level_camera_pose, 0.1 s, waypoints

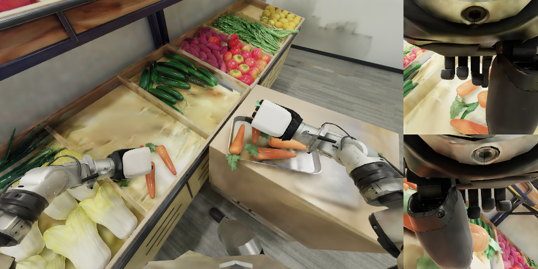R 180 409 340, -13 77 63, -94 -30 18, 32, tips -28 85 183, -25 132 192, -32 92 126, -46 99 117, -68 102 119. L -257 501 213, -25 97 5, -94 -23 -24, 71, tips -66 -63 183, -69 -151 190, -57 -90 120, -69 -97 107, -91 -102 104. Camera 830, -3 81 58, 100 4 0
R545602335487577563406470518032t500500500i500500500m500500500r500500500l500500500 L436625303475597505406477476071t500500500i500500500m500500500r500500500l500500500

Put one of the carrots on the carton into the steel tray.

R544610336495576564403481515000 L436625303475597505406477476069t500501500
